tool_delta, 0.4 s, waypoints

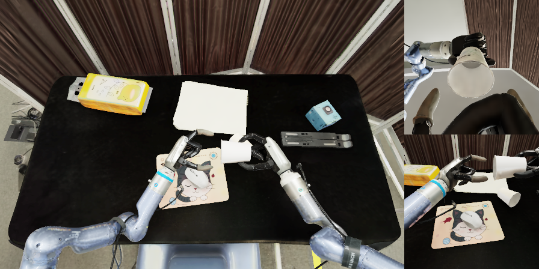R 113 640 198, -100 4 5, 4 -19 98, 57, tips -19 87 127, -34 132 142, -31 77 86, -48 80 77, -59 83 58. L 18 644 203, 96 -25 -8, 4 -14 99, 89, tips 12 78 132, 25 157 140, 27 84 83, 38 88 64, 54 84 56. Camera 854, -1 93 37, 100 1 0

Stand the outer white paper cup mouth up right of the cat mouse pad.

R502501501500500499496t500500500 L506499540500500500497t500500500i500500500
